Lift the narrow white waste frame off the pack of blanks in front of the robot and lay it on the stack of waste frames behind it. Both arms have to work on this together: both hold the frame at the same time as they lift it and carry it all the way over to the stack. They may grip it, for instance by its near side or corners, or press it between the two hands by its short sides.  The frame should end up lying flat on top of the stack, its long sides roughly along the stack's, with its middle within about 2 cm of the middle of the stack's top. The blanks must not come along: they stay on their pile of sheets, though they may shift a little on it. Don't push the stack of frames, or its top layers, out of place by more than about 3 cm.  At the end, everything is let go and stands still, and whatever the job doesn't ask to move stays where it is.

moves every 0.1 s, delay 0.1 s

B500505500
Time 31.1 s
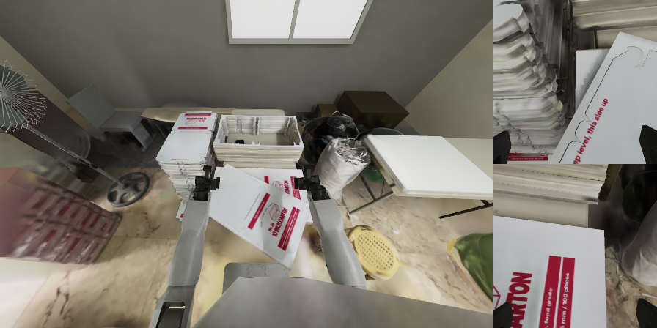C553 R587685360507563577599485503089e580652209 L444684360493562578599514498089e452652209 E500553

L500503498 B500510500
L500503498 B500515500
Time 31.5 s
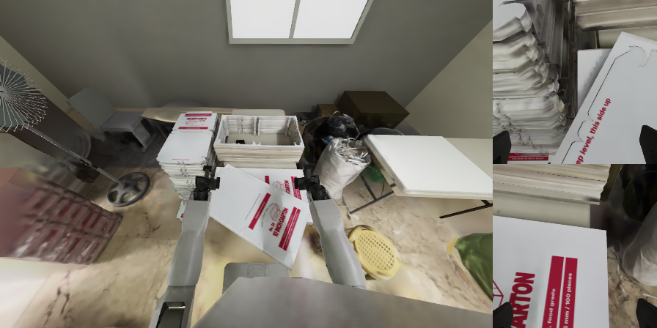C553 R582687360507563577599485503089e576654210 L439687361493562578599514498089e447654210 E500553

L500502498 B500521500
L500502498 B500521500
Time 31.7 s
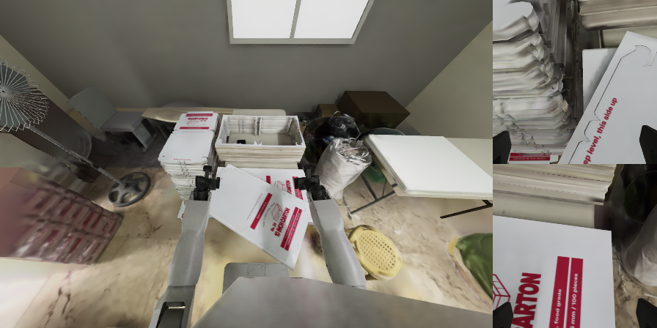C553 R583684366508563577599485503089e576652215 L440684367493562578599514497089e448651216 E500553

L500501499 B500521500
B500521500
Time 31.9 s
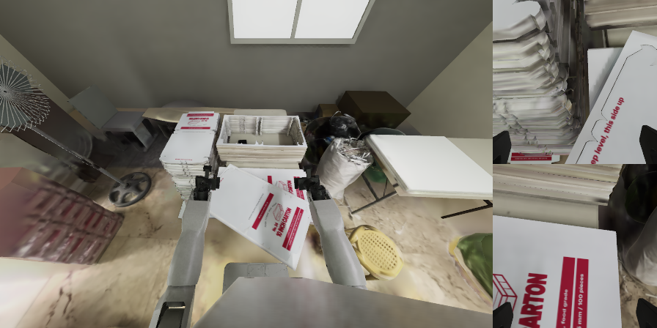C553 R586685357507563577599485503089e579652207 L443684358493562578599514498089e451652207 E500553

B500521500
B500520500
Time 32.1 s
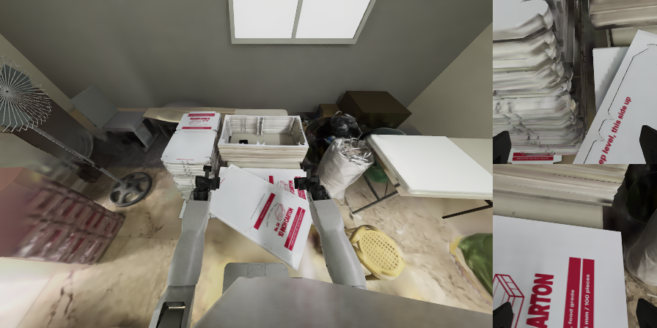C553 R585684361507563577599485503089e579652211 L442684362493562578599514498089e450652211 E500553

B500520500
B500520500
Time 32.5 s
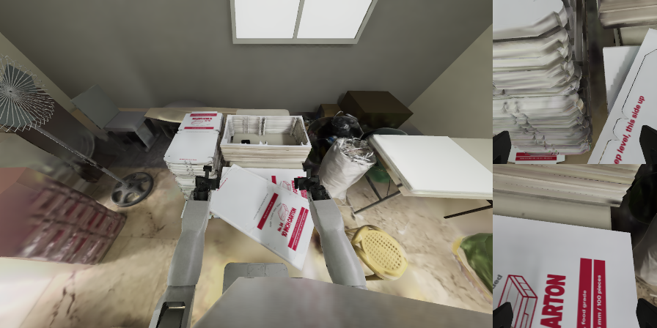C553 R582684361507563577599485503089e576652210 L439684361493562578599514498089e447652210 E500553

B500521500
B500521500
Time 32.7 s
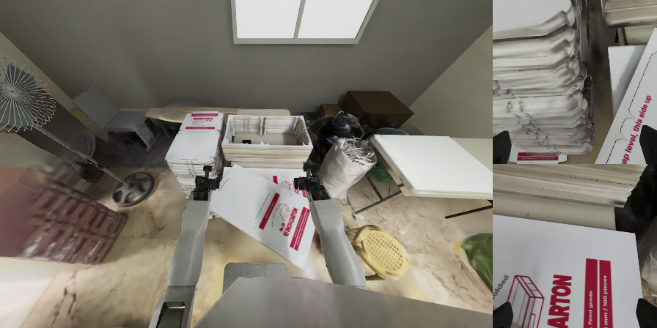C553 R583681366506563577599485504089e578648215 L440681365492562578599514499089e450648214 E500553

B500521500
B500520500
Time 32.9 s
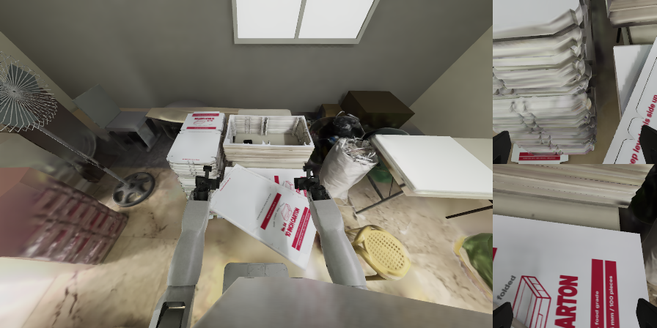C553 R585684361507563577599485503089e579651210 L442683361493562578599514498089e450651210 E500553

B500520500
B500515500
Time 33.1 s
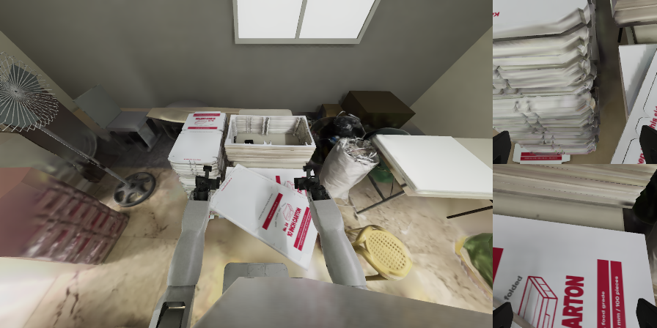C554 R584684361506563577599485504089e580651210 L441684360492562578599514499089e451651209 E500553

B500511500
B500506500
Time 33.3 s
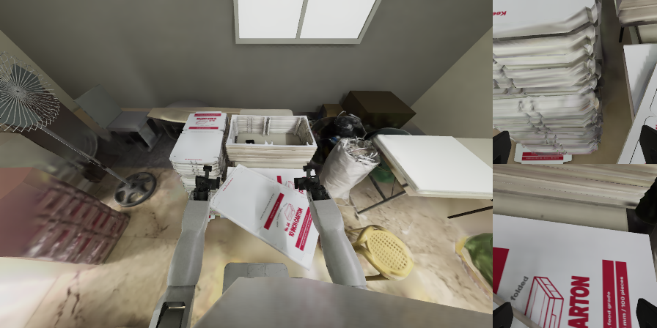C553 R583688362507563577599485503089e577655211 L440687362493562578599514498089e448655211 E500553

hold
hold
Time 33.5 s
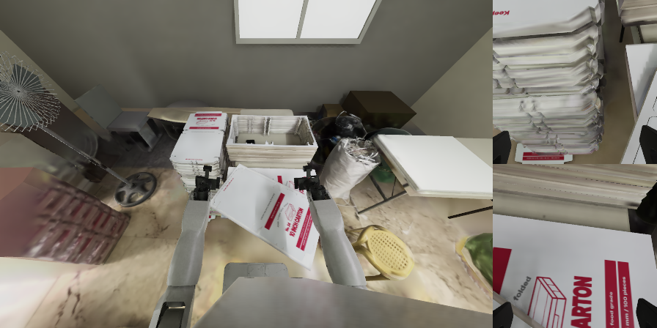C553 R587681361508563577599485502089e579648211 L444681364494562578599514497089e450648212 E500553

hold
R502500485502498497500 L500500495502502503500
R504500470503497494500 L499500489504505506500
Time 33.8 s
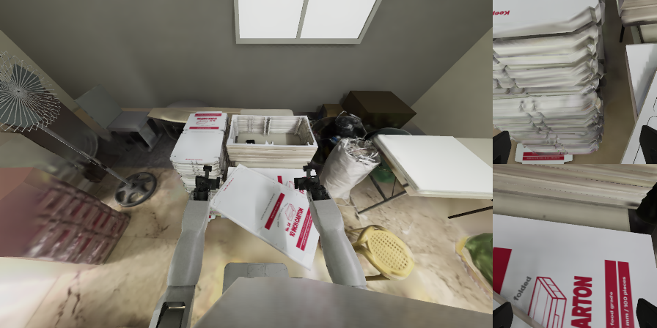C553 R587681361508563577599485502089e579648210 L444681364494562578599514496089e450648212 E500553

R505503472502497494500 L499502489503504505500
R506508469501497493493 L497503487503504506494
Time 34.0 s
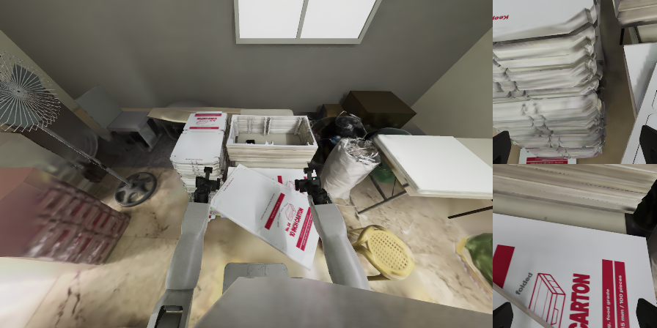C553 R587680356508561579598482504089e580648205 L444681362494560580598518494089e448648210 E500553

R505503467503497492493 L499501487505505507494
R504498462504496492500 L501500485506507508500
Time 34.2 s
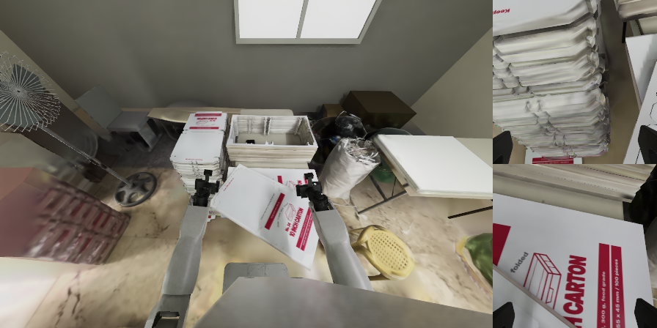C553 R588681351510560580597477505084e583647198 L444681360494557582597522492085e446647206 E500553

R503504471501497495500 L498503488502504505500
R503506471501497494500 L497503488502504505500
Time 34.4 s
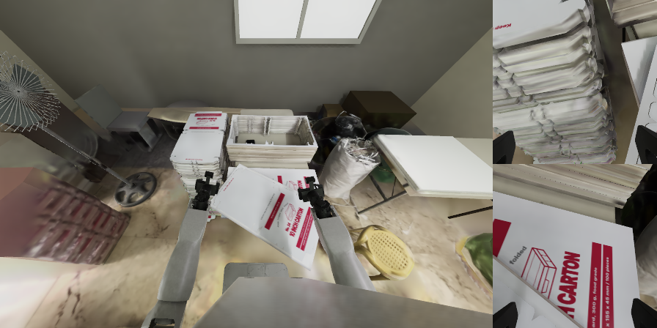C553 R588680344511557581596473507082e585646191 L444680357495554584596527489083e443647203 E500553

R502501469504496492500 L499500488504505507500
R502498463505495491500 L501499486506507509500
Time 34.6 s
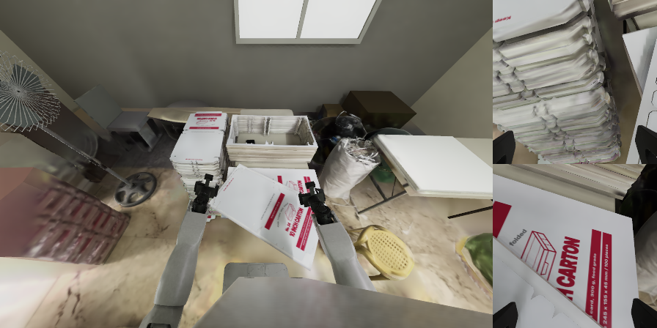C553 R589681339511555583595469508082e587644186 L443681355495552585595530487083e441646200 E500553

R502505470501497494500 L498503488503504506500
R501506470501497494494 L498504487503504505493
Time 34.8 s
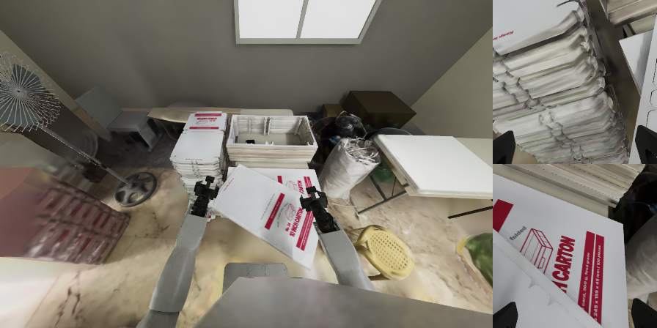C553 R589681333512552584592463510082e589642179 L444680353496548588592535484083e438645198 E500553

R499500469503496493494 L499501487505505507493
R500497464505495491500 L500501484505507509500
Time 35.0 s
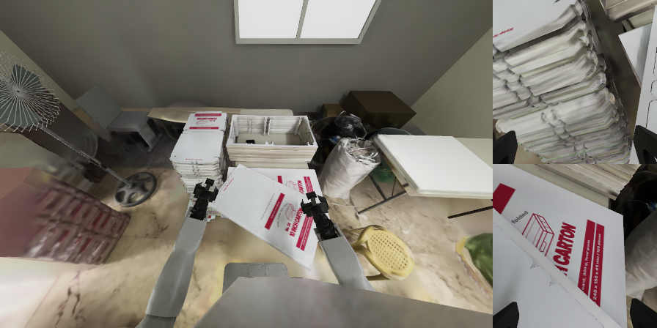C553 R589681328513551585591459511078e591640174 L443681351497546589591539483078e436644195 E500553

R501505471501497494500 L497504487502504506500
R499507470501497494500 L497503488503504506500
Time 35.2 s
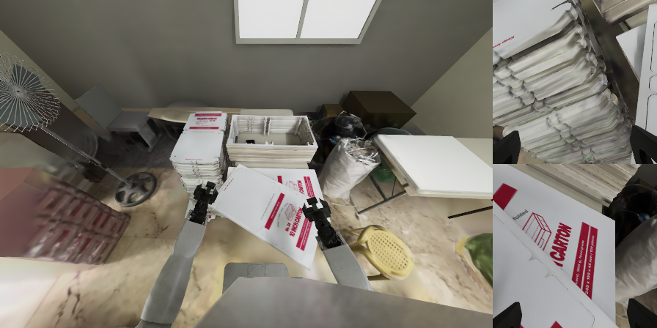C553 R589681321513547587588454512076e593637168 L443681348498543590588544481076e433643192 E500553

R498501469503496493500 L499500488505505507500
R498498463505495491500 L501501485506507508500
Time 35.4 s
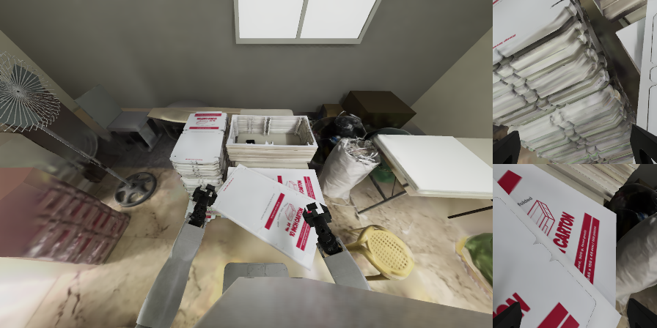C553 R589681317514546588586450512076e594634163 L443681347499540591585548480076e431642190 E500553

R499505470501496494500 L498504488503504506500
R497506471501496494493 L498504488503505506493
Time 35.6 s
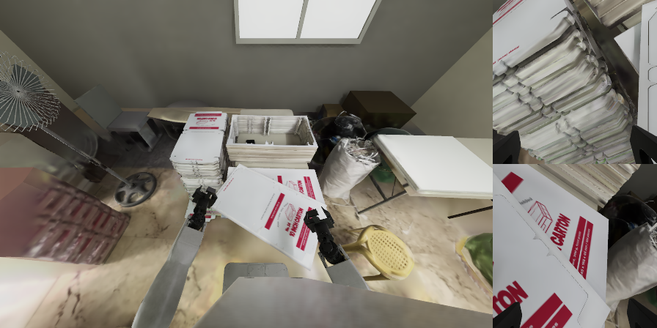C553 R589681310514542590582445513076e596630157 L443681344501537593582553478076e429640188 E500553

R497501470503496492493 L500502487505506507493
R495500463505495491495 L500502485506507509500
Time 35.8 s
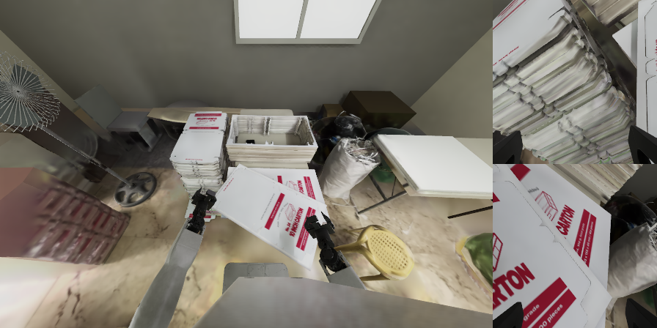C553 R588681305514540590580441514071e598627153 L443681343502534594579557478071e427639186 E500553

R496506470501496495500 L497504488503504506500
R496507471501496494500 L499505488503505506500
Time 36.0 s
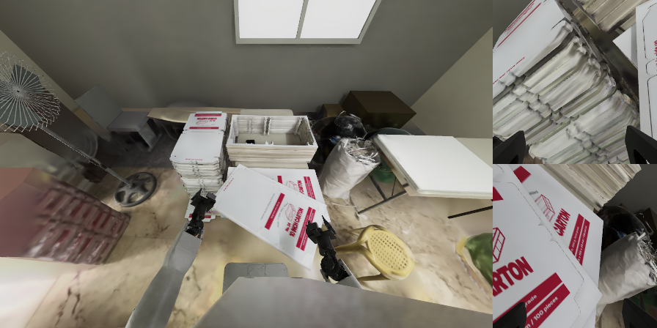C553 R587681299513537592576436515069e599623149 L443680340504530595575562477069e424638184 E500553

R496502469504496491500 L500503487505507508500
R495502464505495490500 L500503485506508510500
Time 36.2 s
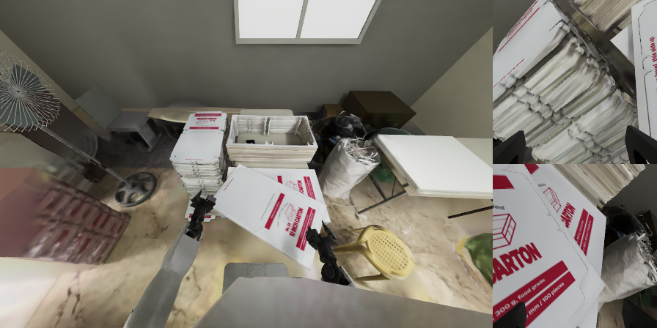C553 R587682294513534593572432515069e600620145 L443680339507527596572566477069e422636183 E500553

R491508458502494491493e517475482 L497507482506507510493
R492508459503494490493e520476486 L498508483506507510493
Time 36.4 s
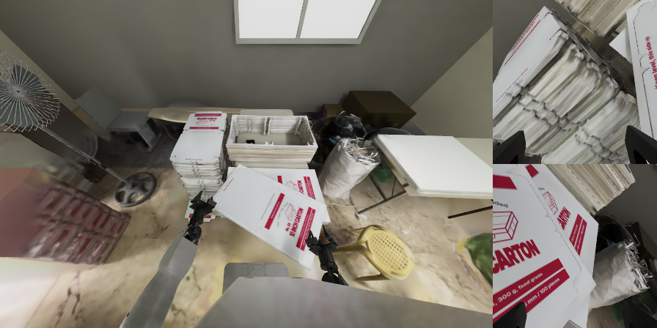C553 R585682287512530595567427515068e602616142 L443680336510523597566572477068e419635181 E500553

R494505465504494490500 L499507485505507509500
R493507465504494490500 L498507485505508509500
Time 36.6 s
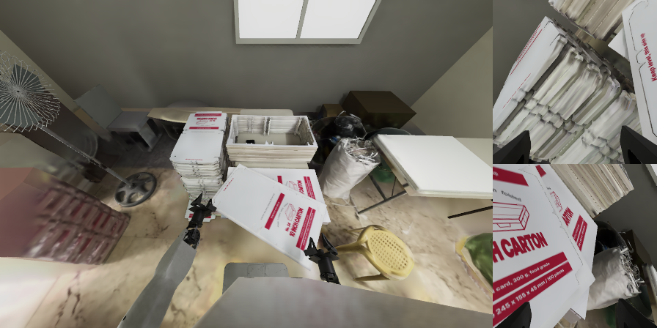C553 R584682280511527596561422515062e605612139 L443681333513519597560577477062e416633180 E500553

R490508463504494489500 L498506485507508510500
R490508467503495491500e517486497 L498507487506507509500
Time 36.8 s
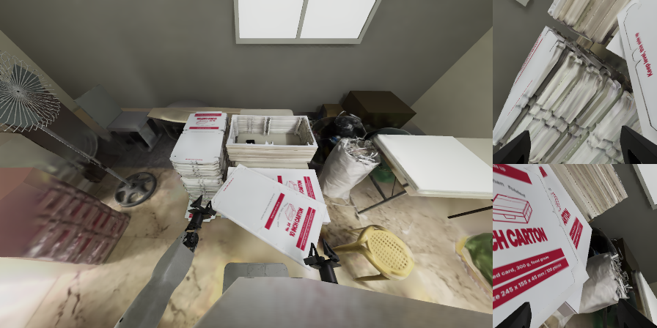C553 R582683274509522597554417514062e607609137 L443682331517515597554581478062e414631179 E500553

R491509468503495490493e518488500 L499510487505508510494
R491509468504493488493 L500510486507509511494
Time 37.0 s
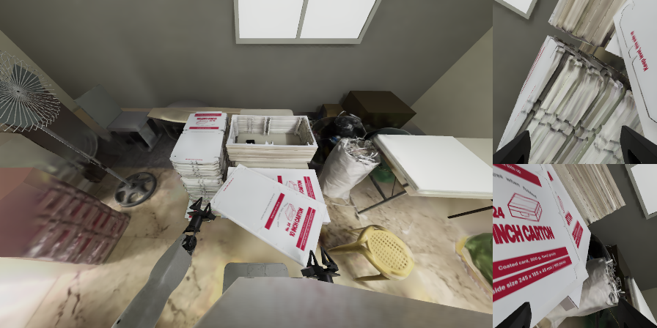C553 R579685267507520598549414514061e609606136 L442683328521512597547586479061e411630179 E500553

R495508476503495490500 L499508489505507509500
R492511474503495490500 L498511490505507509500
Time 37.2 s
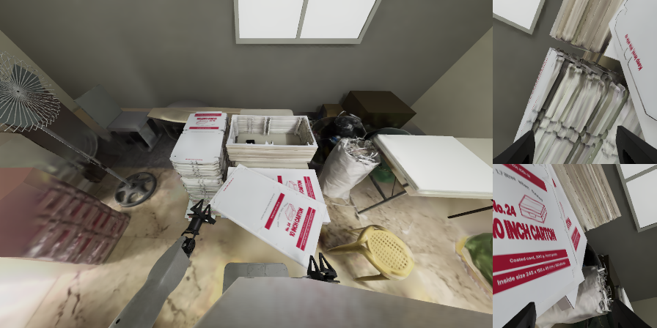C553 R578686262504515599541410512055e612605136 L442685326525509596539590481056e409629179 E500553

R486512470505493487500 L500512488508509512500
R490510478503495492500 L501508492506507508500
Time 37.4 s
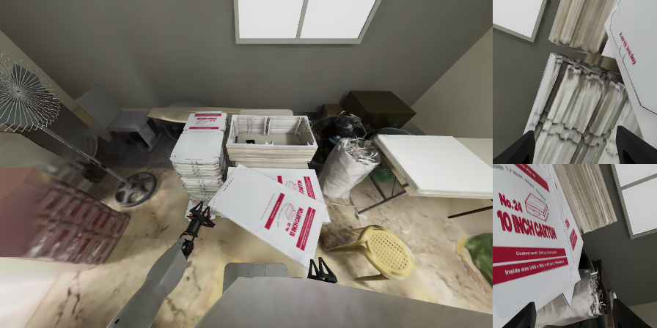C553 R576687258501512599534406510055e612604135 L443686323530506595533593484056e407628180 E500553

R492514481503496491493 L498512495505506508493
R488513481506495489493 L499512496507508510493
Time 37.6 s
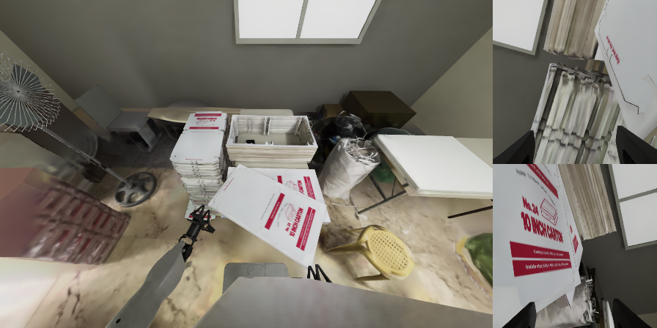C553 R573690252498510599527404510054e611604135 L442690321534505594526595485055e406627181 E500553

R492513485503496491500 L501507499506507509500
R490514490502497493500 L498512500504506508500
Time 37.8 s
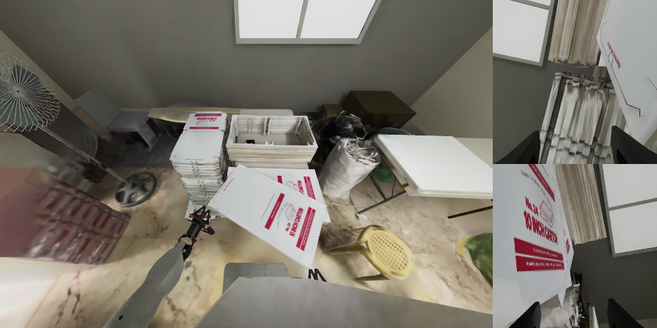C553 R572692249496506600519402507048e611605135 L444691320539502592519598489049e405627183 E500553

R490512493504496492500 L500513500506506508500
R490515494504496491500 L501514501506507508500
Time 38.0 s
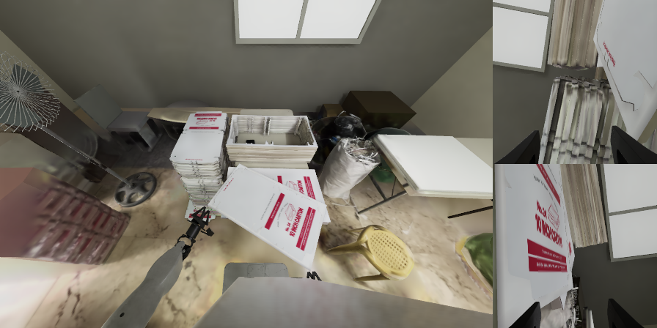C553 R570694247493505600514401506048e610606136 L443693319542501591514599492049e404628184 E500553

R493510496503498494500 L499508503504504505500
R495508500502499496494 L499506504502503504493
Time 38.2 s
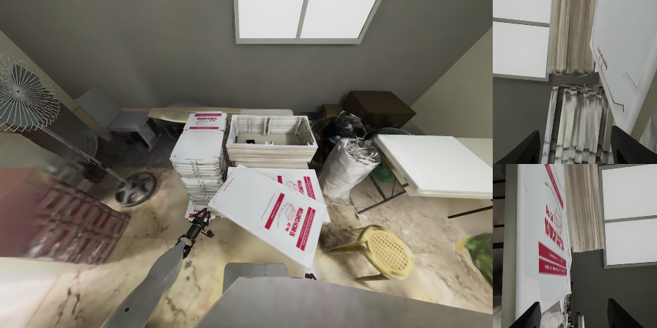C553 R569697245491503600508400504048e609608137 L444696319546500589509600495049e404628187 E500553

R495508501502498497494 L500506503502502503493
R495508501502498497500 L501507503503503503500
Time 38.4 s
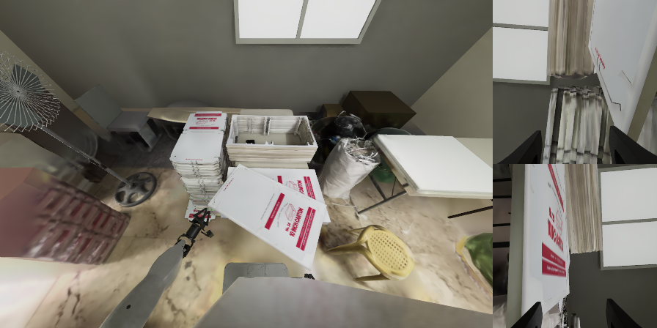C553 R568698245490503599506400503044e608609138 L444697320547500588506600497044e404629189 E500553

R496507501502499497500 L501507502502502503500
R496507501501499497500 L501507503502502503500e508506504
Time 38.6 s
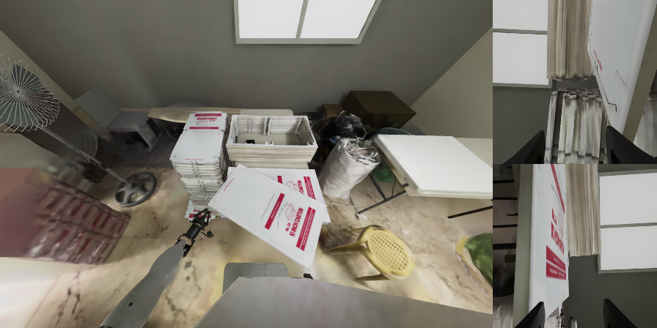C553 R567700245489502599504400502042e607610139 L444699320549500587504600498042e404629190 E500553

R495507501501499498500 L501506503502502502500e509507504
R496507501501499498500 L502507503502501501500
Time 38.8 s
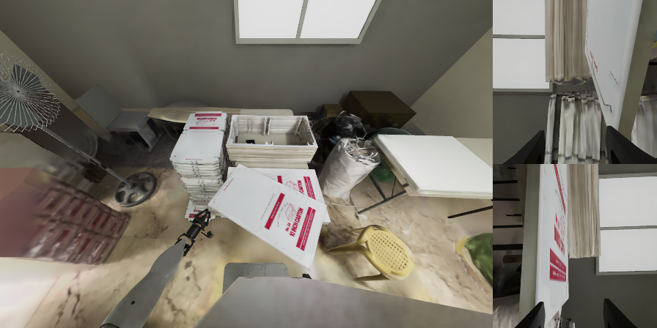C553 R566701245488501599502400502042e606611139 L444700320550500586501600499042e405630191 E500553

R497504501 L502503502
R498501501 L501500502
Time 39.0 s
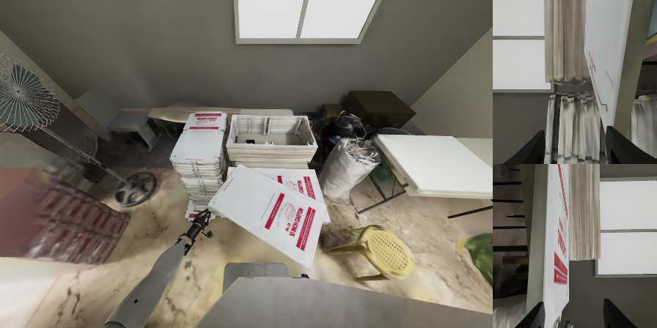C553 R565703245487501599501400501042e604612139 L444701320551499586501600500042e406631191 E500553

hold
hold
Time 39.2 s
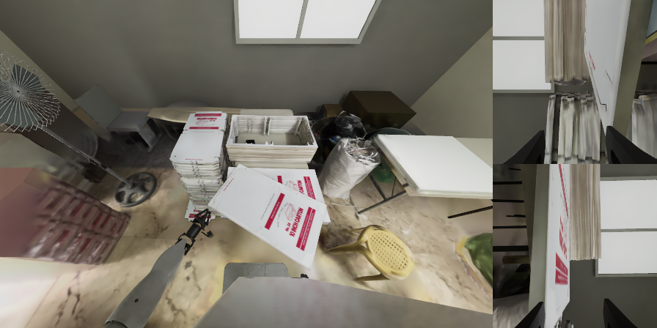C553 R565703245487501599501400501042e603612139 L444701320551499586501600501042e407631192 E500553

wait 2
R503510505 L503512502
R506519508 L504523503
R505520508 L503525504
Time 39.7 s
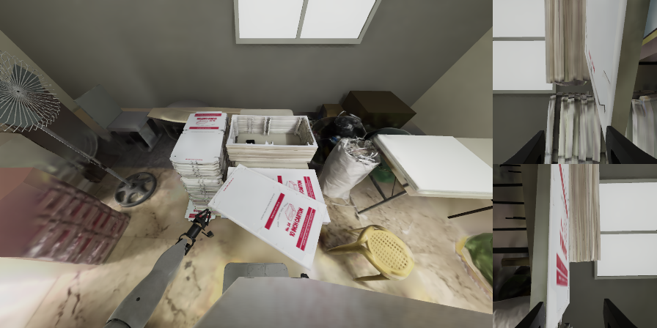C553 R566705246486501599500400501042e601614139 L444704321551499586500600501042e408632193 E500553

R500515509 L505516508
R501511509 L504510511
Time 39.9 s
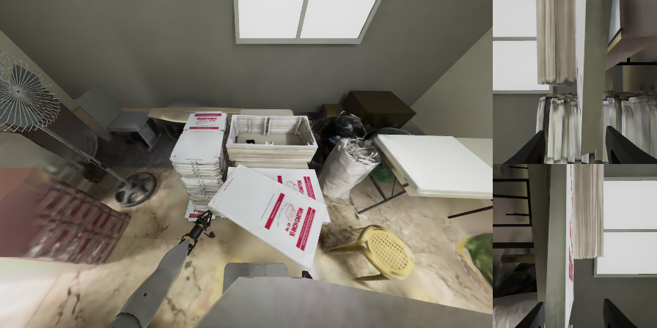C553 R568708248487500599500400500042e596616140 L445709321551499586501600501042e411634196 E500553

R503509508e491508505 L504506511
R504505508e492506504 L504504509e512507505
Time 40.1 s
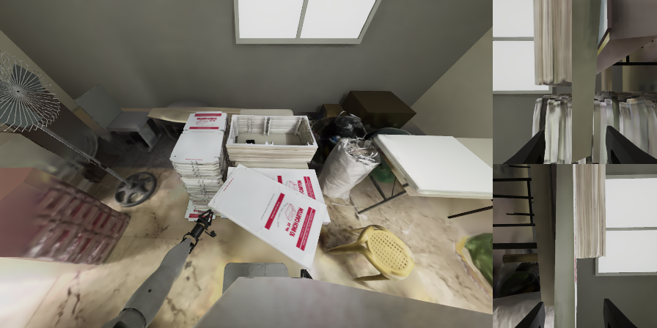C553 R568710249487500599501400500042e594618141 L446710323551499586500600501042e412636198 E500553

R504504507 L505503507e511506503
R501503506 L505503507
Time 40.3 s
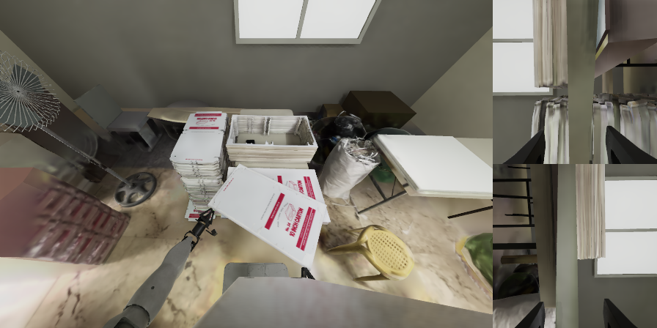C553 R570710251487500599500400500042e593619141 L447711325551499586500600501042e414637199 E500553

R502502507 L504502506
R502502506 L502502507
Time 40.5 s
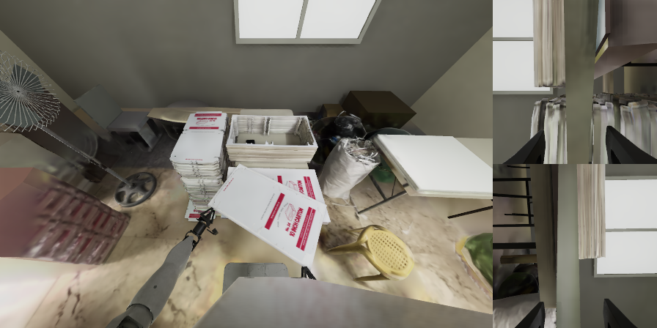C553 R570711252487499599500400499042e593620142 L448711326551498586501600502042e416638200 E500553

R502502505500499500494 L502502506499500500494
R502502504500499500494 L503502505499500500494
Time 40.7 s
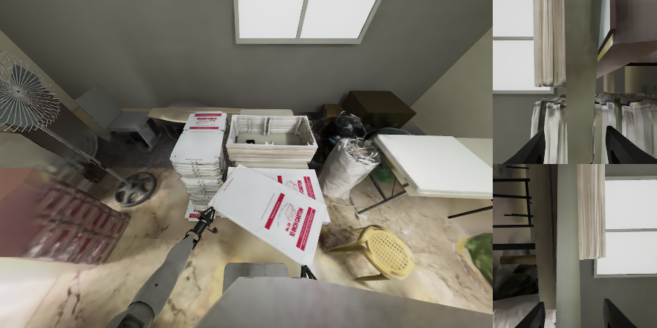C553 R570711253487499599500400499041e593620143 L448711327551498586501600502041e416638201 E500553

R501502503500500500460e495501500 L503501502500500500461
R500501501499500500464e494501498 L501501501500500500464
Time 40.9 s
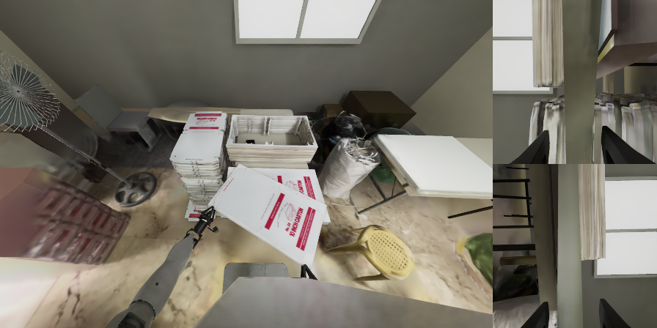C553 R570711254486499599501400499029e593621143 L449711328551498586501600501029e417638202 E500553

R501501499500500500478 L500501499500500500479
R500500499500501500483 L500499500500500500484
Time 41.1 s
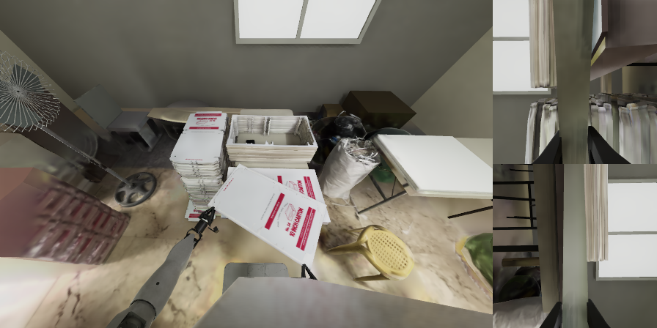C553 R570712254485500599500400500017e592621143 L449712328551499586500600501017e417638202 E500553

R501500500500501500483 L500499500500500500484
R500500499500501500483 L500500499500500500484e504502498
Le504502498
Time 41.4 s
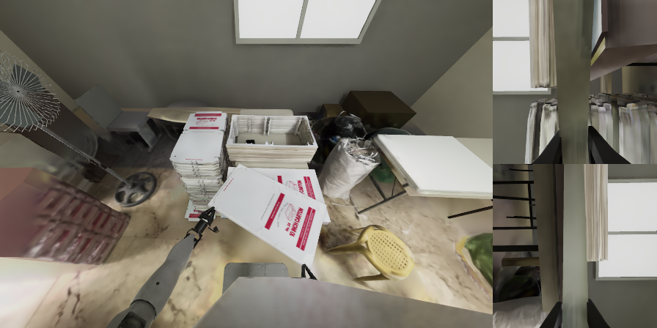C553 R570712254485500599500400500017e592621143 L449712328551500586500600501017e417639202 E500553

hold
hold
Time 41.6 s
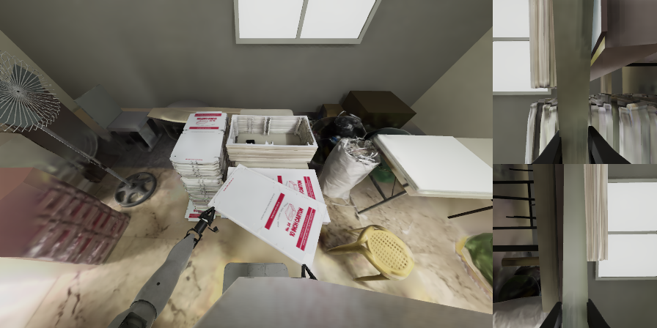C553 R570712254485500599500400500017e592621143 L449712328551499586500600501017e418639202 E500553

hold
R500494500 L499494500
R500488500 L499488500
